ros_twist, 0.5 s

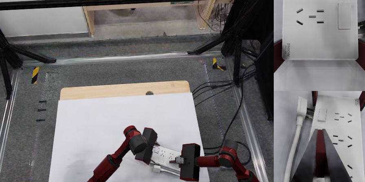R 250 -154 53, 15 62 -77, 97 -24 0, 0. L 308 -73 24, -15 -40 -90, -93 37 -1, 85. Camera 70 26 1203, 46 -2 -89, -7 -100 -1

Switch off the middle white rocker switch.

right_twist: {linear: {x: 0.013, y: 0.035, z: -0.024}, angular: {x: 0.00, y: 0.01, z: -0.02}}
right_gripper: {position: 0.000}
left_twist: {linear: {x: 0.000, y: 0.000, z: 0.000}, angular: {x: 0.00, y: 0.00, z: 0.00}}
left_gripper: {position: 0.078}
